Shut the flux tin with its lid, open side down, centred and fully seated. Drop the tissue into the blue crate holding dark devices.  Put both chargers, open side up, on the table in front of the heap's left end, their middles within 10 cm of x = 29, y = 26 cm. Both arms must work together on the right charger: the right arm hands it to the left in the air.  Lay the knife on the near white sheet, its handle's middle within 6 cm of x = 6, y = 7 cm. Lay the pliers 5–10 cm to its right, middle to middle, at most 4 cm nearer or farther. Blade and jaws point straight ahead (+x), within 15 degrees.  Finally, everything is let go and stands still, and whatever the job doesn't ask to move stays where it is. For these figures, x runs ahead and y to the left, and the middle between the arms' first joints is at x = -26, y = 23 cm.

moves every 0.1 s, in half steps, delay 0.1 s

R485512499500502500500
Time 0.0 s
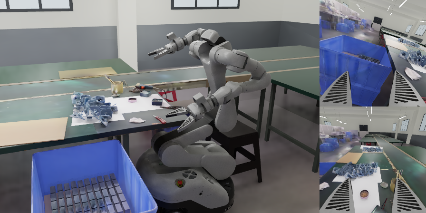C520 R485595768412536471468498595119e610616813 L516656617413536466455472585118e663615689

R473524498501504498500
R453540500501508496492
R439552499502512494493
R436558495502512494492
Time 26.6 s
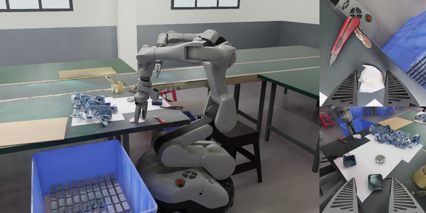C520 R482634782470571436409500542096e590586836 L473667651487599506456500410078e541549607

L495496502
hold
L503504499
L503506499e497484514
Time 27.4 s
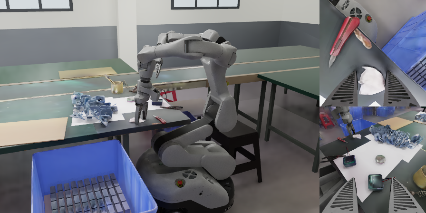C520 R482634782470571436409500542096e590586836 L472667651486599506456499410079e541544610

hold
L503500499501500498477
L503500499501500498477
L501500496500500500472
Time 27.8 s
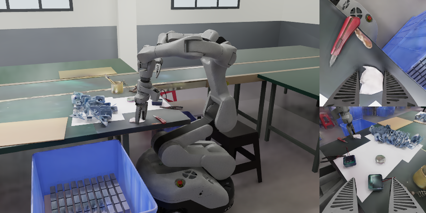C520 R482634782470571436409500542096e590586836 L472667651487599507456500410061e541543610

L501498498500500500482
L501500498500500500469e500486511
L503500499500500500477e498486510
L500498500498500499482
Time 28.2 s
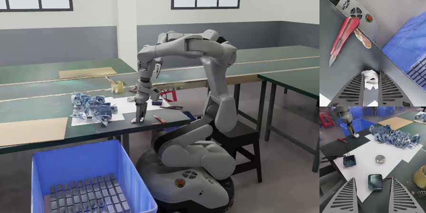C520 R482634782470571436409500542096e590586836 L472666651486599507456500410036e541542611

L500500500498500499486
L502502501500500500488
L502502501501500498488
L502502501501500498489
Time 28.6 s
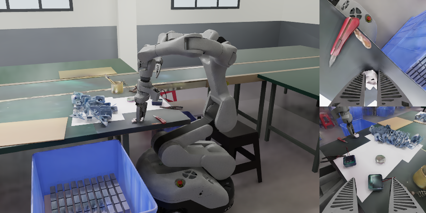C520 R482634782470571436409500542096e590586836 L472666651486599506456499410033e541541612

L502452501
L502404501
L497424501502500501492
L497472501
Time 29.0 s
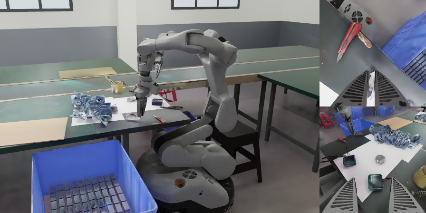C520 R482634782470571436409500542096e590586836 L472657651487599506455500411018e543537613

L504498501
hold
L502500501500500500481
L501500503500500500481
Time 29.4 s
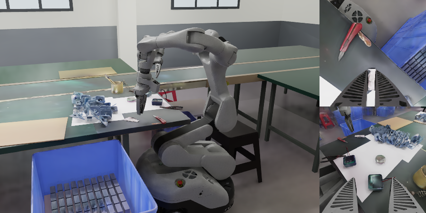C520 R482634782470571436409500542096e590586836 L472655650487599506456500410012e544535613

L501498503500500500495
hold
hold
hold
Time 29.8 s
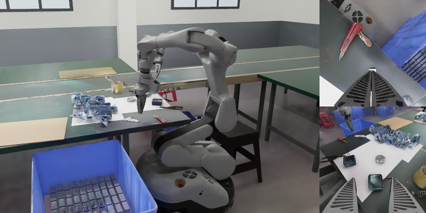C520 R482634782470571436409500542096e590586836 L472654651486599506456500410000e544535613

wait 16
L495502502500500500514
L490504505500500500513
L478506509500500500540
L468508512500500500536e472494541
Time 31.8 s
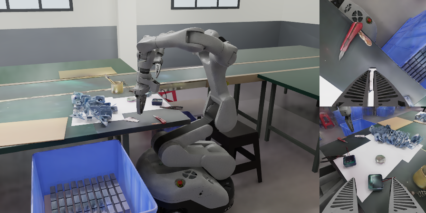C520 R482634782470571436409500542096e590586836 L470655652487599506456500410024e542535616

L464510512498502499540e469492548
L455504513497502501534
L462508511500502500527
L473516509498502499513
